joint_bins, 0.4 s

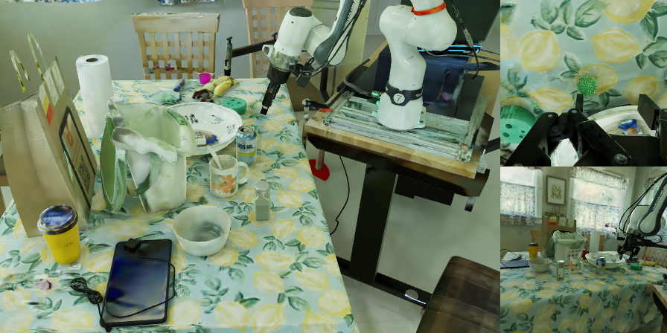R joints -22 6 -34 -154 -23 176 42, 271 -388 125, 7 -27 -96, 97 25 0, 64. Camera 1551 262 830, -73 -41 -55, -49 87 1

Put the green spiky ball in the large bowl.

111 136 135 123 121 154 107 185
